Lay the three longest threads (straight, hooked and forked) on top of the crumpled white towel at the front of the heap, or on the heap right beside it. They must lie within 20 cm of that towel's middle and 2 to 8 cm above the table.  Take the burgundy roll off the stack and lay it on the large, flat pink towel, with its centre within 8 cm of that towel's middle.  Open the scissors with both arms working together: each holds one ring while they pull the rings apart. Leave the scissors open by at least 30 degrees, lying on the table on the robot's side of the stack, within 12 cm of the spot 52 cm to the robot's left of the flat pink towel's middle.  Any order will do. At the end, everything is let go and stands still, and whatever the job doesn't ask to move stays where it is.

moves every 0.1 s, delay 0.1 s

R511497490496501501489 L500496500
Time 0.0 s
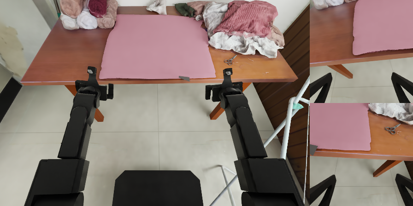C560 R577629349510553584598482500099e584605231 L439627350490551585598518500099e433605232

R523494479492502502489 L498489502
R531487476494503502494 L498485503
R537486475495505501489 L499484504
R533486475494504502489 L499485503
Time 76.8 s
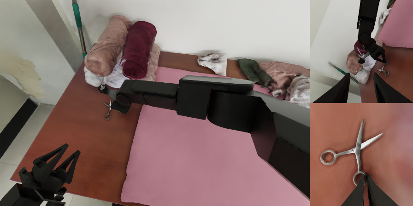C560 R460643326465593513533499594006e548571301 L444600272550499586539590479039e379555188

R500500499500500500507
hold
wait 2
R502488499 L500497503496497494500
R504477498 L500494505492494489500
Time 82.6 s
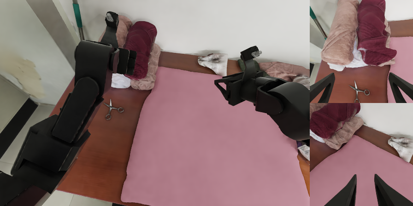C560 R551589323465557575590499543029e634560252 L468584341494568573597520490090e424597262

L510496509
R501503499 L511491517497499501506
R503503500 L515492531495498502506e603518500
R503503500 L521492539493498503500e618517507
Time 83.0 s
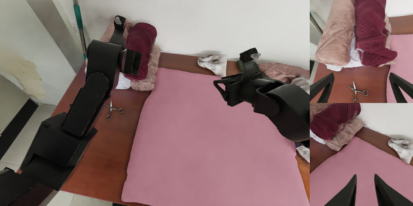C559 R552588324465556575591500542029e635558251 L469582349486569571595531490094e436596266

R501502500 L531506533489497492500e584501518
R501504500 L521513536490497498500
R501504500 L509507538493497503500
R501504499 L515511536493498503505
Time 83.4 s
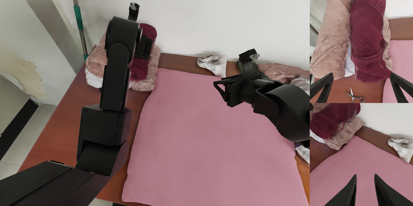C559 R552589324466556575591500542029e635558251 L478585362487577562597524491095e459596273

R501504500 L520515534492499503505e509479532
R501503500 L520515531492500502500e506479531
R501503500 L515508521495502503500
R501504499 L512509516495501502500
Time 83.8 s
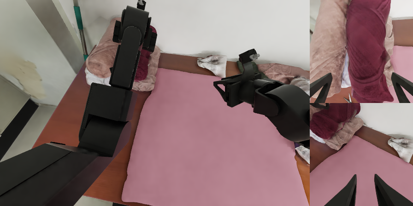C559 R552589324466557575591499542029e634559251 L481590374483582555596526492099e461589283

R501502500e500504498 L513509516496501501500
L515508515496501501500
R501499501 L516504513e502487516
R501497502 L515503510498501501500e500489514
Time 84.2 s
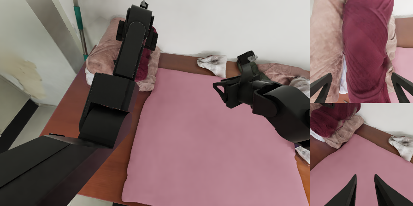C559 R552590323466558574591499542029e634559251 L482594378482584552596525492099e461586287

R501498501 L509503509498501504500
R501498501 L503502509
L505502508
L506501508499501502500
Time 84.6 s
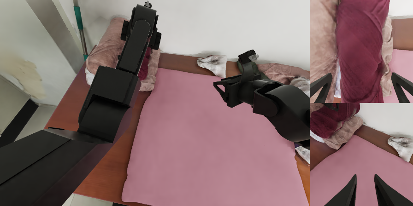C559 R553590324466557575591499542029e634559250 L485596381482585550596526491099e461582290

L507501508e497489512
L506498506e496491510
L501497504500501503500
L499498502
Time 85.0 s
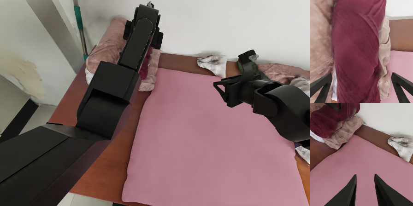C559 R553590324466557575591499542029e634559250 L487597382483585549596525490099e461580292

L500497502
L501496503
L501496503
L501497502
hold
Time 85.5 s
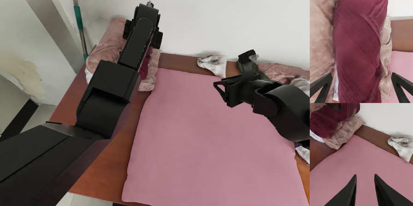C559 R553590324466557575591499542029e634559250 L486596383482585549596526490099e460580293

hold
hold
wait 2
R514498496500502500500 L499505507
R529496493501505500500 L497512514500501501500
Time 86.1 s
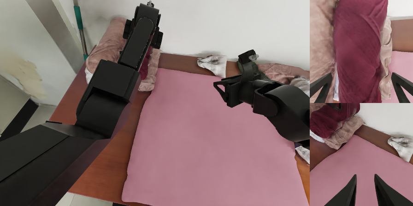C559 R553590324466557575591500542029e635559250 L486596384481585549596527490099e460579293

R526497492500504499500 L497512510
R526493491500504499500 L496514509
R526490490501505502500 L497516513499502499500e493489509
R522494490500504500500 L497513508e492490508
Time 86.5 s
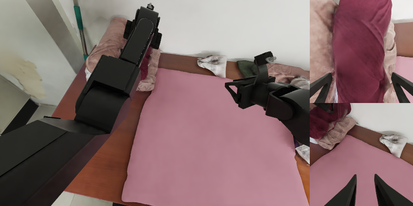C559 R565589321471555578594501534029e640552243 L487602389483585550596526488099e460576296

R525493491501504499500 L491508504
R526490490502504501500 L495509503
R523495489499503499500 L498507502
R524492492501504499500e508476485 L498506502
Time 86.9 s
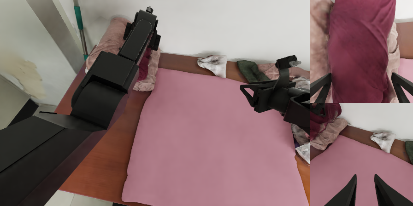C559 R577589318478556580596498527029e644542236 L484604391481585550595529488099e459574297

R525491491502505501500e507473484 L499506503
R520498488499503499500 L499506501e494494504
R523492492500503498500 L499508501e494493505
R527489493502505501500 L497511502
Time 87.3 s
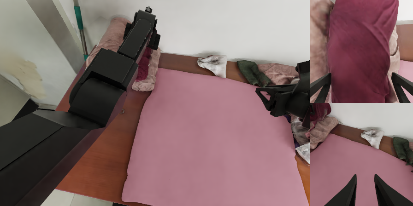C559 R585587316482554583598499521029e646533231 L484605393482584550595528488099e458572299

R522494491500503498500 L497510500
R523494492499503498500 L497513499
R527493492501506502500 L498513500
R525496492499503497500 L499512499
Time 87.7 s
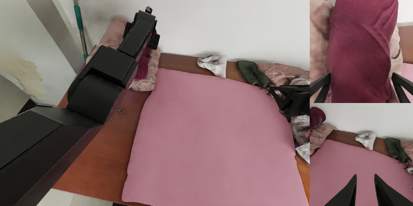C559 R595585313487551585599503513029e647519231 L483605395481583552595529488100e457571300

R526495495500503496500 L500509495497499499500
R529495494502506500500 L502506493
R527500491498504496500 L502505494e494500500
R529500491498504497500 L502505495499500499460e494499500
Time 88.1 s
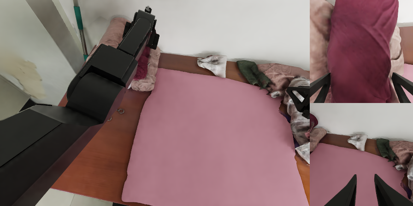C559 R604582312493549587600500508029e646505233 L483605395481584551595528489100e457570301

R531501489499506501500 L500506496499501501460
R531501490497505496500 L500507496499501500460
R531498493499506497500 L499495496498500499460
R532496491501507500500 L499484496498500499460
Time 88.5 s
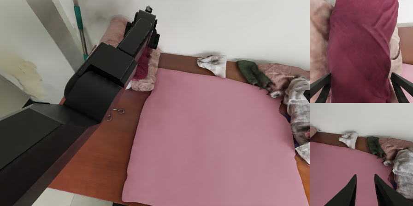C559 R614582309498549587600501502029e644494236 L484605394481584550595529489097e456569301

R528498491499505497500 L500483499
R530495494499505497500 L502477502503501499490
R526495493500505500500 L503472504503501499490
R531496492499506497500 L503468506504501499490e492488507
